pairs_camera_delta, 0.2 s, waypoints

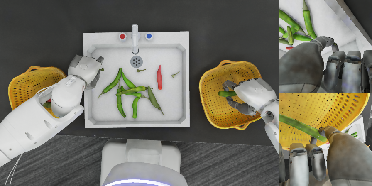R 308 4 754, -21 2 98, 13 99 1, 14, tips -43 -83 193, -42 -103 192, -24 -75 101, -4 -76 95, 16 -83 86. L -149 -87 788, 4 -10 99, 7 -99 -11, 2, tips -39 88 191, -39 96 190, -21 73 101, -1 75 98, 17 80 87. Camera 856, -1 2 -100

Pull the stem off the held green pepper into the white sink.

R: position x=+0 y=+0 z=+5 rotation rx=+0.0 ry=+0.0 rz=+0.1 grip=-1 | L: position x=+1 y=+0 z=+3 rotation rx=-0.2 ry=+0.1 rz=+0.0 grip=+1
